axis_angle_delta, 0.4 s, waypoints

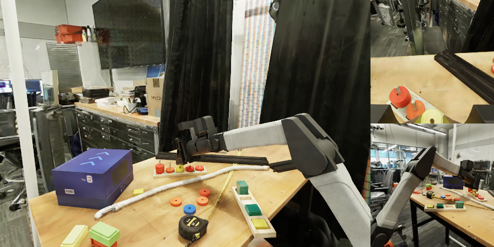R 637 -17 55, 92 -2 -39, -4 -100 -3, 32. Camera 67 476 393, 72 -66 -23, -68 -73 -2

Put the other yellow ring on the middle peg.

position: 0.0 0.0 -0.6; rotation: -0.27 0.94 -0.19 1.0; gripper: 2.0
